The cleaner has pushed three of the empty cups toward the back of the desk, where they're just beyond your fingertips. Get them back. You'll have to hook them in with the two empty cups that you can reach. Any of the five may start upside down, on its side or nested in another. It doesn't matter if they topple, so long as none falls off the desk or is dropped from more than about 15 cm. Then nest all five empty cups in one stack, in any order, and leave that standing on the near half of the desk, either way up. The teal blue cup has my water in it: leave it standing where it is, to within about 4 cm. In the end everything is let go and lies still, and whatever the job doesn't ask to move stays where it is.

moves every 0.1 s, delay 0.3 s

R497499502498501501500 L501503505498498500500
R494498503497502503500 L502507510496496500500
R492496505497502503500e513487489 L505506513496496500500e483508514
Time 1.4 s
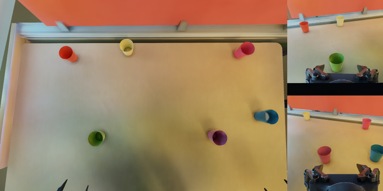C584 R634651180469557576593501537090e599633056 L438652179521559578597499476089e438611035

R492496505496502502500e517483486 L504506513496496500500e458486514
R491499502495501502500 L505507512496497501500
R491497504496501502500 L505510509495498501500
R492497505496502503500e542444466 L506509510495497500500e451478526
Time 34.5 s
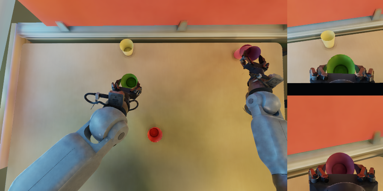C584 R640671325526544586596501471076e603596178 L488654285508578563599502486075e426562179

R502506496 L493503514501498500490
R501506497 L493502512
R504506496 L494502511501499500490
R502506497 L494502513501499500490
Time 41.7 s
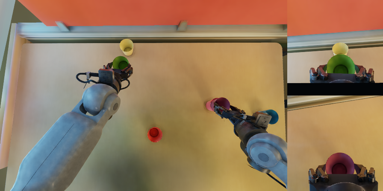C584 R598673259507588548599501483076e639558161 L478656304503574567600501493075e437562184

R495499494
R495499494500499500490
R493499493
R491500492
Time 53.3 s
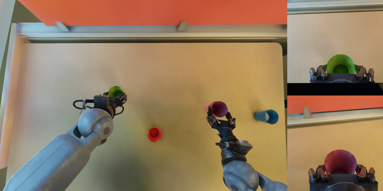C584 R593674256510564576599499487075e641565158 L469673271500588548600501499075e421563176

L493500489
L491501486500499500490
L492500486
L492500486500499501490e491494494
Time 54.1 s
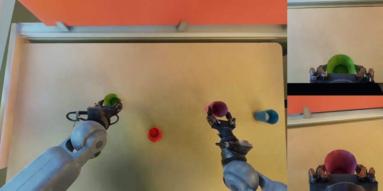C584 R593674256510564576599499487075e641565158 L465672262499588547600501501075e413561171

L492500489
L491500486
L492500486500499500490
L492500486
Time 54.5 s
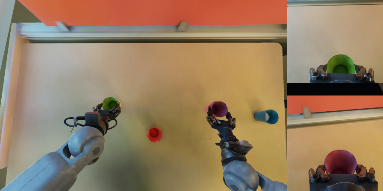C584 R593674256510564576599499487075e641565158 L462672258499588547600501502075e410560168

L494501490
L494500490499499501490
L492499489
L491500487e488505488
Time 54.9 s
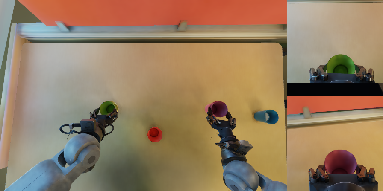C584 R593674256510564576599499487075e641565158 L460673253498588547600500503075e406560165

L494501491e491506491
L498501493500499499490
L498500494
L498501500
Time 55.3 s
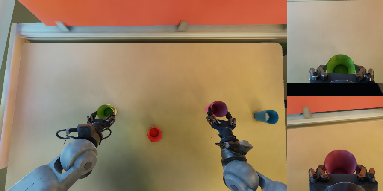C584 R593674256510564576599499487075e641565158 L457673249497588547600501504075e403560162

L502501505
L503500506
L503501505
L503503506
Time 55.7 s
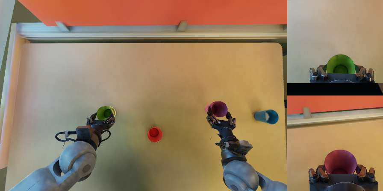C584 R593674256510564576599499487075e641565158 L457672249497588547600501505075e403561161

L503504505
L501504503
L500505501
L499506501
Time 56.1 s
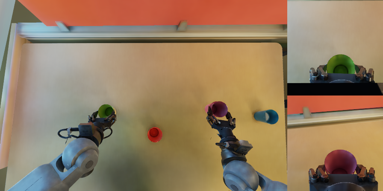C584 R593674256510564576599499487075e641565158 L459673251497588547600501505075e404561163

L499506501
L499506501
L499506500
L499506500
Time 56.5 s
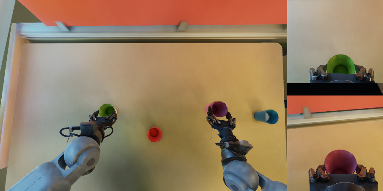C584 R593674256510564576599499487075e641565158 L459675251498588547600500505075e405562164

L499506500
L499506500
L499506500
L499506500
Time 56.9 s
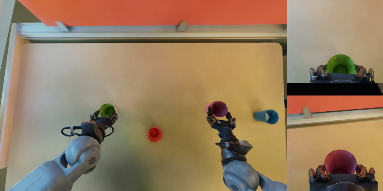C584 R593674256510564576599499487075e641565158 L459677251498588547600500505075e406563165

L499506500
L498504499500500501514
L498503499500500501514
L499502500500500500513e498505498
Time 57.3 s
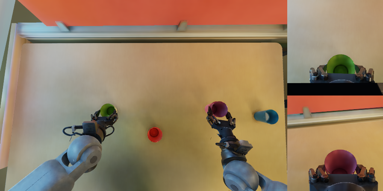C584 R593674256510564576599499487075e641565158 L459679251498588547600500505075e406564165

L499502499500500500505e498505498
L497501500
L498500500
hold
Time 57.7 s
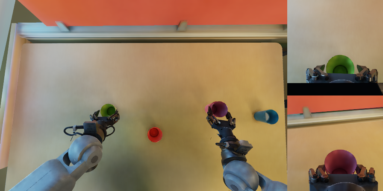C584 R593674256510564576599499487075e641565158 L459679251498588547600500504088e406565165

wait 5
R495498498500499500490 L500501500
R490496496500498500490 L500502500502500500500
R487495495500497500490
R486495495500497500490 L501503498502500500500
R486494495500497500490 L501502500503500500500
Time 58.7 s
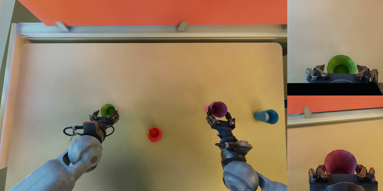C584 R591673255509564576599500489075e641564158 L458679252497587549600501505088e406566165

R489495496 L500503498
R489496496500498500490 L500503498502500500500
R487496496500497500490 L500503500504500500500
R484495495500497500490 L500505498504500500500
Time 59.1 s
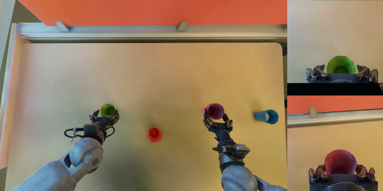C584 R587671253506564576600500492075e641564158 L459680252497586551600501505088e405566164

R484495495500497500490 L500505498504500500500
R483495495500496500490 L501505498505500500500
R485495495500497500490 L501505498505500500500
R485495495500497500490 L501505497504500500500
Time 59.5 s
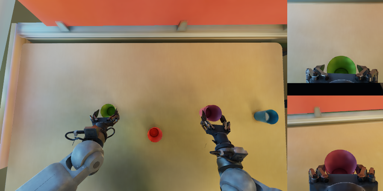C584 R582669251504565576600500495075e640563159 L458681252497582557600500505088e405568163

R486495496500497500490 L500504498503500500500
R486495496500497500490 L500504498503500500500
R485496496501497500490 L500504499504500500500
R484496495501497500490 L500505498504500500500
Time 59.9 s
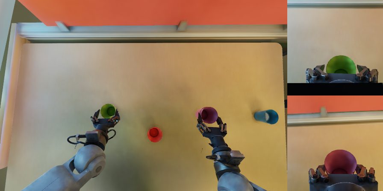C584 R577668249501565576600500499075e640562160 L459682252496578562600500505088e404570163

R484497494500497500490 L500505498504500500500
R484496494500497500490 L500505498504500500500e498510497
R484495495500496500490 L500505498504500501500e498510496
R483495495500496500490 L501504499505500500500
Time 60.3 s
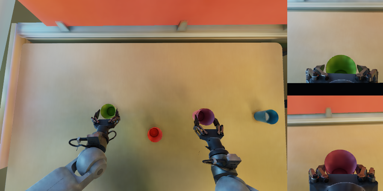C584 R572666247498564577600500502075e639562161 L459683253496574568600500506088e404572162

R485495496 L502502499504500499500
R485496496500497500490 L501503498502500500500
R484496496500497500490 L501502499502500500500
R483496495500497500490 L502502499
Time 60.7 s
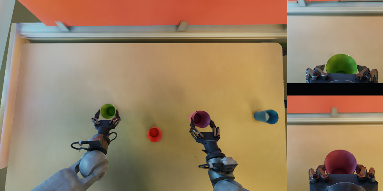C584 R567665244496565576600500506075e638561162 L459684253496569572600500506088e404575161

R483495495500496500490 L502503499501500500500
R483495495500496500490 L502502499502500500500
R484496496501497500490 L500502499
R483496495501497500490e497504504 L500502499502500500500
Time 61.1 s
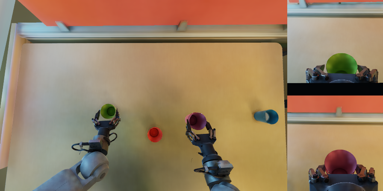C584 R561664242493565576600500510075e636561163 L459684253496567574600500506088e404576161

R484497494500497500490e498504503
R485499493499497500490 L500503498501500500460
R485498494500497500490 L500501500500500500460
R484498494500497500490 L500501499500500500460
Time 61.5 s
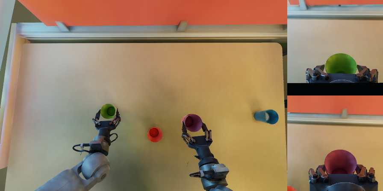C584 R556662240490564576599499513075e635561165 L459685253495565576600500506089e404577161

R483498494500497500490 L500501500500500500460
R483498494500496500490 L500501500500500500460
R483498493500496500490 L500501500500500500460
R483498493500497500490
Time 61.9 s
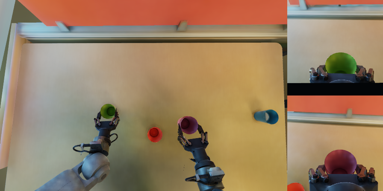C584 R551661238488564576599499517075e634561166 L459685253496565576600500506075e404577161

R485498494500497500490
R484499494500497501490
R484499494500497500490
R483498493500497500490
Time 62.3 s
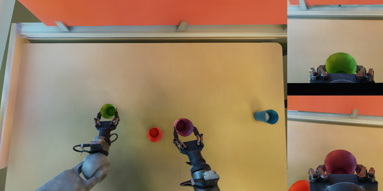C584 R545660236485564575598499521075e631561168 L459685253496565576600500506075e404577161

R483498493499496500490
R483499493499496500490
R483498494500497500490
R483497494500497500490
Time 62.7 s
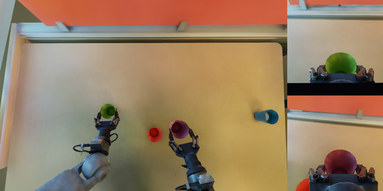C584 R540659233482565574597499524075e629561170 L459685253496565576600500506075e404577161

R484498494500497501490
R485499494500497500490
R485500493500497500490
R483500493500496500490
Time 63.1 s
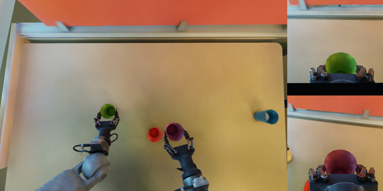C584 R534658231479565573596500528075e626561172 L459685253496565576600499506075e404577161

R483500493500496500490
R483499493500497500490
R483499493500497500490
R483500493500496500490e494506504
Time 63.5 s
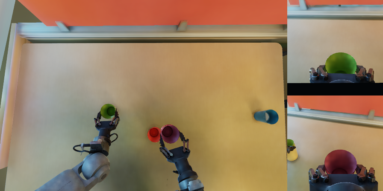C584 R529658229476565573595499532075e624562174 L459685253496565576600499506075e404577161

R485500493500497500490e495506503
R486503493499498500490 L500498499
R485506493499497500490 L500496499
R485508494500497500490 L500494499
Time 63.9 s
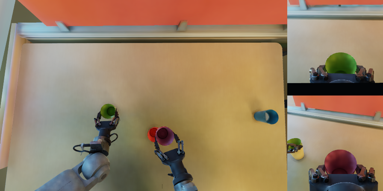C584 R524657227474564572594499535075e621563176 L459685253496565576600499506075e404577161

R486508494500497500490 L500492500
R489507495 L500491502
R494510498 L500486504
R497514499 L500482503
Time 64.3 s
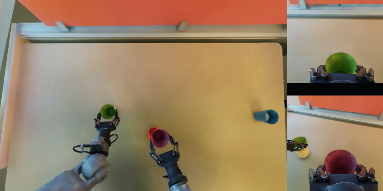C584 R518659224471565571592499538075e618565178 L459685252496566575600500506075e404576161

R499517499 L501479504
R499517499 L502479504
R499512499 L501483504
R499512499 L501487504e495500495
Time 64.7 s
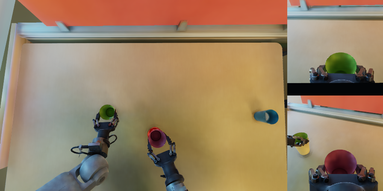C584 R517663224471565571592499539075e616567179 L458681251495566575600500506075e402575160

R498513499 L501489503e496501495
R499514499 L501490503
R498513499 L501490503
R498511499 L501489504
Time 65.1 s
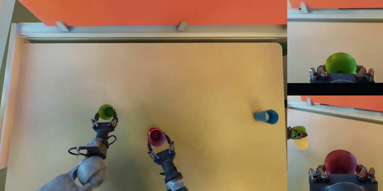C584 R517668224471565571592499539075e615570179 L458677252495566575600500506075e401573158

R498510499 L501489504
R499506499 L501492504
R499506499 L500493504
R498507500 L501493504
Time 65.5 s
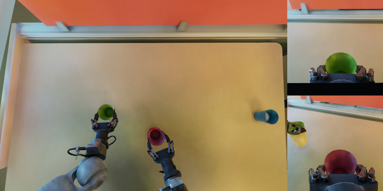C584 R517672224471565570592499539075e613573180 L459676252495566575600500506075e400573158

R499508499 L501493504
R499507499 L501493504
R498507499 L500496502
R498507500 L500498501
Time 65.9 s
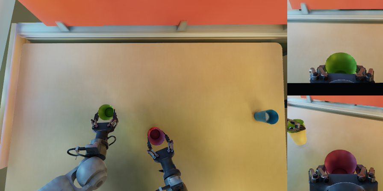C584 R517674224471565570592499539075e613574180 L459675252495566575600500506075e400573158

R498506500e501506498 L500498501
R499506499 L500498501
R500506499
R501506500
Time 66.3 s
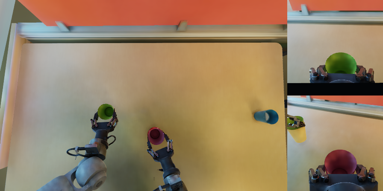C584 R517676224471565570592499539075e612575180 L459674252495565576600500506075e400573157

R500506501
R499507500
R499506499
R499505499500499500514
